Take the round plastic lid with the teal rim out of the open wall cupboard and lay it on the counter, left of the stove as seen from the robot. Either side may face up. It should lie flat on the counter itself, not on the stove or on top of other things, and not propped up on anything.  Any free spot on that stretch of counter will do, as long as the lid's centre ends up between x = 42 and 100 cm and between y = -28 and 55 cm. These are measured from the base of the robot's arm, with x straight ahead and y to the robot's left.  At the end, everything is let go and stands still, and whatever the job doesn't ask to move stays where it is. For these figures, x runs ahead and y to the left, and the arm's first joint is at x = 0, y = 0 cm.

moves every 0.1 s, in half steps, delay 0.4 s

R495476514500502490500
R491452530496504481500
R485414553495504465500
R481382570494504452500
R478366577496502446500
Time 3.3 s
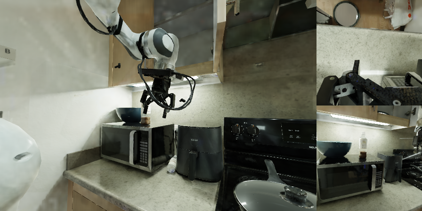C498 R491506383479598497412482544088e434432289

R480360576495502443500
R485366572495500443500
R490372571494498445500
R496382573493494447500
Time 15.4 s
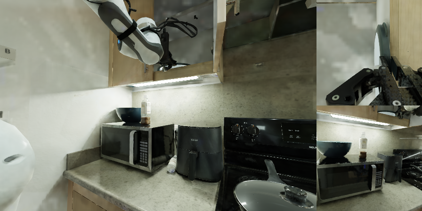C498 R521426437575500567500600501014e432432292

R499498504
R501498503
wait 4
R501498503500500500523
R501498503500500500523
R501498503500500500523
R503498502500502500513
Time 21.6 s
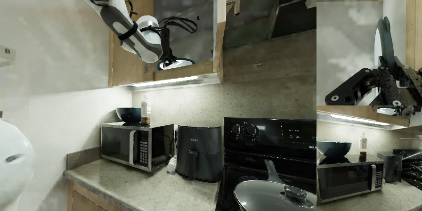C498 R522420440574500567500600500016e434432295

hold
hold
hold
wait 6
R502498482500506500490
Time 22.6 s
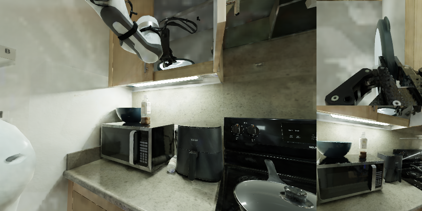C498 R522420440574500567500600500016e433432294

R502496465500514500490
R497494437500526500490
R491492414498538499490
R477494402498542499490
R466498394498544499490
R456500395498542499490
R449502397497540501490
R441504402497538501490
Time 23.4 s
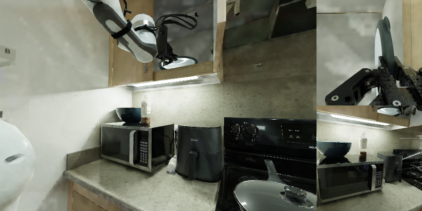C498 R522418432583500556500600501016e430432289

R437504408497538501490
R431502414498536499490
R427502419498534499490
R426502425498530499490
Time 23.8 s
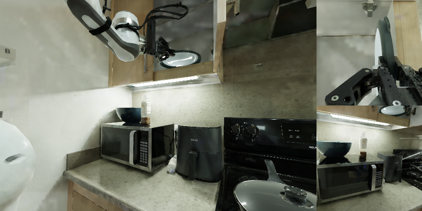C498 R516418418592500539500600501016e423433282

R424500426498528499490
R422502430498528499490
R422504430500528500490
R423514432500528500490
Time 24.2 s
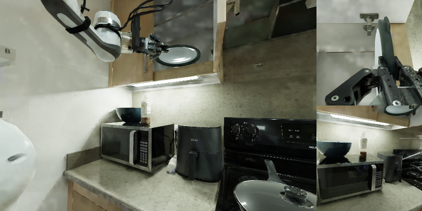C498 R505419407597500523500600501016e418434276

R424520434500526500490
R429532437498524499490
R435542439500522500490
R442554443501520498490
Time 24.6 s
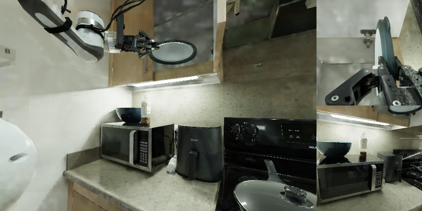C498 R494420398599500510500600501016e414436273

R448562445504518498490
R456570451504516498490
R463574455507514497490
R472578459507512497490
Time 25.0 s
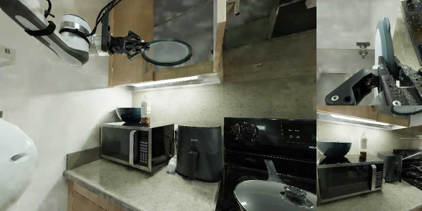C498 R484426390600501500499600498016e410437271

R479580464507510497490
R484582467505508496490
R488584472505506496490
R491584474505504496490
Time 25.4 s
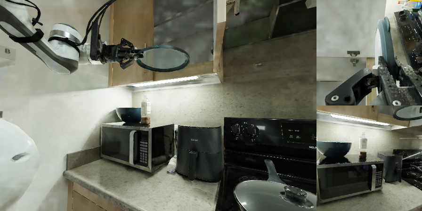C498 R478439385600501493499600498016e409438270

R491584477506502495490
R492582480506502495490
R492584483506502495490
R492584487505500496490
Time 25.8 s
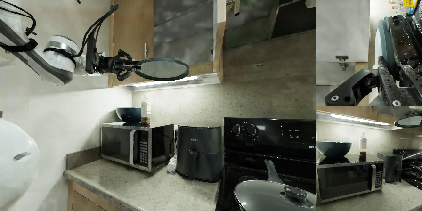C498 R477453382600502491498600497016e408438269

R491586492507500497490
R489586495507500497490
R489588498507498497490
R488588499
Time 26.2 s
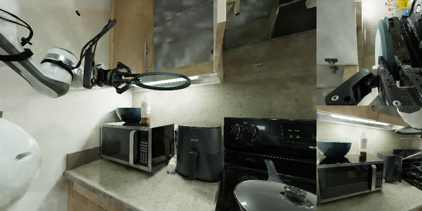C498 R477467378599501490499600497016e408438270

R488588499
R487590501
R486590503
R486590503
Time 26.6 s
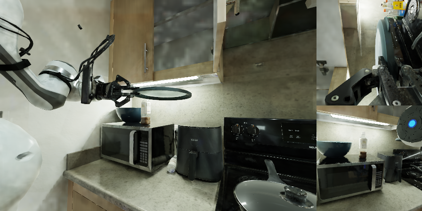C498 R477482377599501490499600498016e409437273

R486588503
R486588503
R486586503
R488586504503502495490
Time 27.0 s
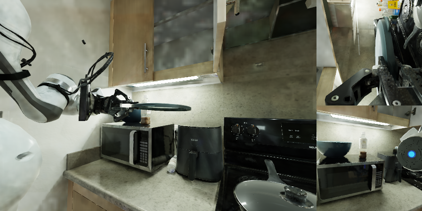C498 R476496376600501491499600498016e411436279

R487588505
R485588507503500495490
R486588510505500496490
R485588514505498493490
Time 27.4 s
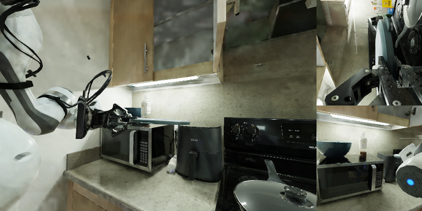C498 R475511375600502492498600498016e414434289

R486586517505498493490
R487588523505498493490
R486590527506498495490
R485592529506498495490
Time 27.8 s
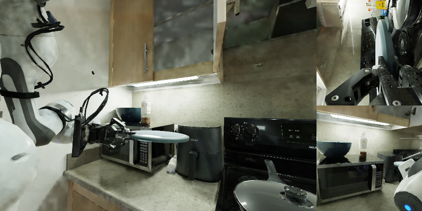C498 R474525373600503491497600498016e420434303

R485592529505498493490
R486594527505498493490
R487594525505498493490
R489596526505498493490
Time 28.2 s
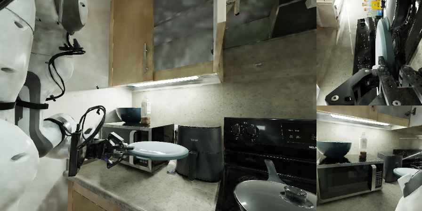C498 R473539372600502492497600498016e428438319

R489594526506498492490
R489594526506498492490
R490594525504496491490
R490594525504496491490
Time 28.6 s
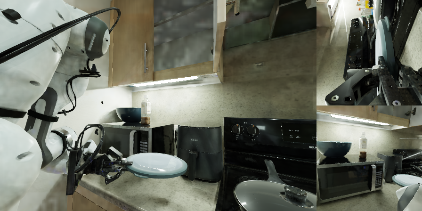C498 R472554372600504492496600498016e435446335

R493590524505496489490
R493566524505496489490
R495556525505496489490
R495546525505496489490
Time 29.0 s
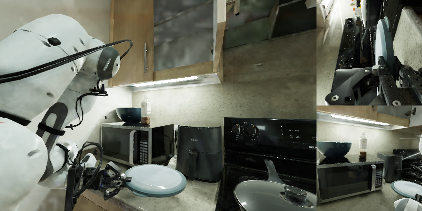C498 R471568372600504492495600498016e438457348

R497540525507496490490
R497534525507496490490
R499522523507496490490
R499518523505496489490
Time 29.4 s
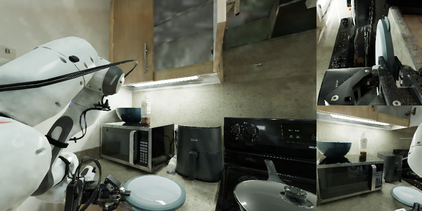C498 R470579372600504491496600497016e439467356

R499514523505494489490
R499512523505494489490
R497514522507494490490
R497518522506494492490
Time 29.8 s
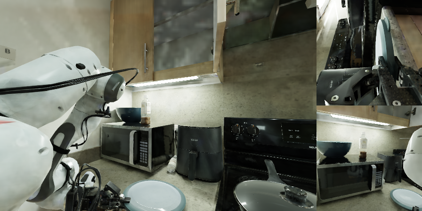C498 R470585373599504490495600497016e439472359

R499520523505494493490
R499516523505494493490
R500514522503494495490
R500512522503494495490
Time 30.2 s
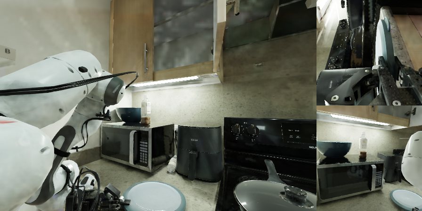C498 R470586373599503490497600498016e439474361

R500512522503494495490
R500512522503494495490
R500512522503494495490
R498508518503494495490
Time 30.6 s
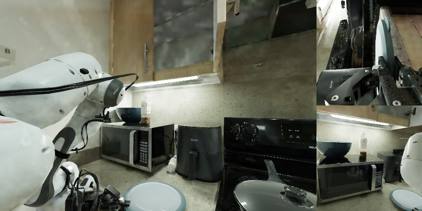C498 R470587373599502490498600499016e439475362

R497504512501496496490
R497498508
R498496503
R499494502
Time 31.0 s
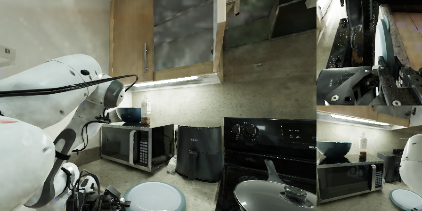C498 R470588374600501492499600500016e438477362

R500492500
R501492498
R501492498
R501492498
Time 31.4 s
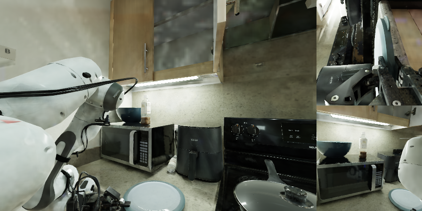C498 R470589376600500493500600500016e438479363

R501494498
R501494498
R501496498
R501496498
R501496498500500500540
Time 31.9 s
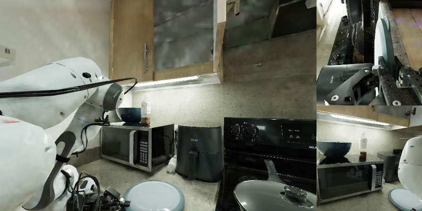C498 R470589376600500493500600500016e438479363

R501496498500500500540
R501496498500500500540
R499498497499500502540
R487500498499500502540
R473500501499500502540
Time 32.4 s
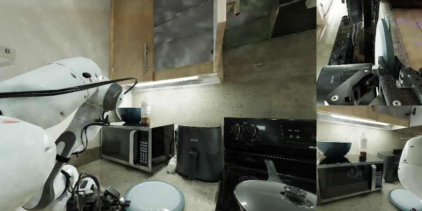C498 R470588376600499493501600500027e438478363

R446496504499500502532
R424494508499502502522
R409484513499502502513
R405478515
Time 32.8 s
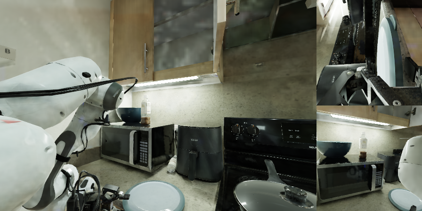C498 R470588376600499494501600500065e436478363

R419462512
R434446511
R454430507
R468420505
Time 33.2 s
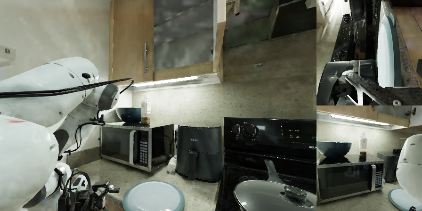C498 R459585378600500495500600500088e432477363

R479414502
R485410497
R490416493
R495422489
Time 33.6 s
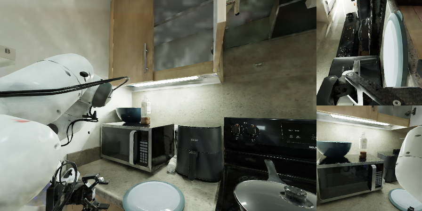C498 R450577380600499494501600500088e427473360

R500448490
R505472489
R505492489
R505504489
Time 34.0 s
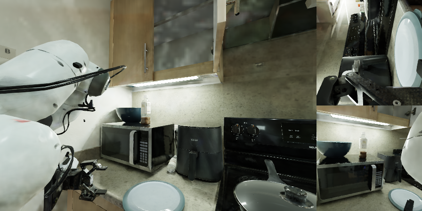C498 R447564381600499494501600500088e426464355

R502508489
R501508491
R500508493
R501508496
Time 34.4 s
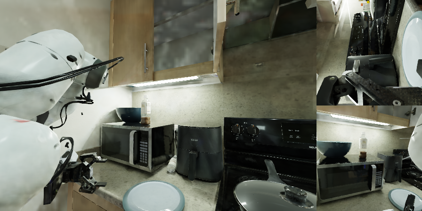C498 R448560381600498494502600500088e426460351

R498506499
R498506499
R499506502
R499504502
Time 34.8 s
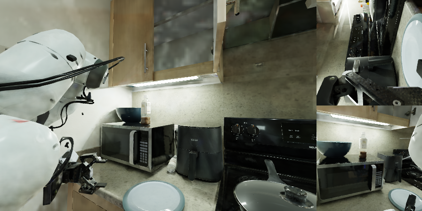C498 R448560379600499493501600499088e426460351

hold
hold
hold
hold
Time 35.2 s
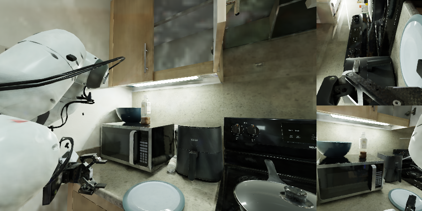C498 R448560379600500493500600499088e427460351

hold
hold
hold
hold
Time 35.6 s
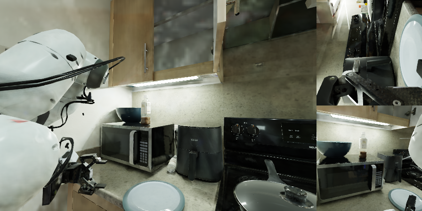C498 R448561379600500493500600499088e427460351

hold
hold
hold
hold
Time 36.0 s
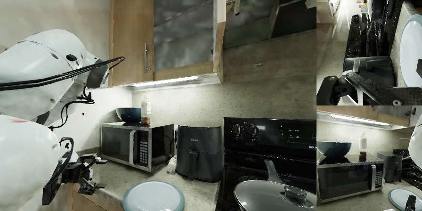C498 R448561379600500493500600499088e427460351

hold
hold
hold
hold
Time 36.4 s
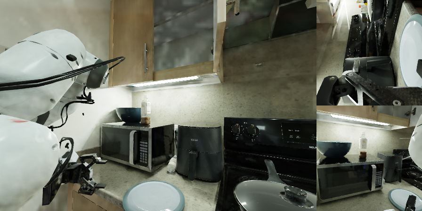C498 R448561379600500493500600499088e427460351

done
